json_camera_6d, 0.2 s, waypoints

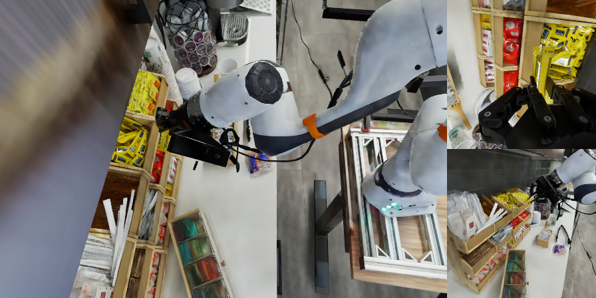R -145 -50 680, -62 16 77, -78 -26 -57, 23. Camera 932, -12 -45 -88
{"arm": {"position": [-0.145, -0.050, 0.680], "rotation": [-0.109, 0.951, -0.290, -0.778, -0.263, -0.570], "gripper": 0.023}}

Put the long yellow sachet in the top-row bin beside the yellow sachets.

{"arm": {"position": [-0.225, -0.054, 0.693], "rotation": [-0.145, 0.933, -0.329, -0.750, -0.321, -0.579], "gripper": 0.000}}
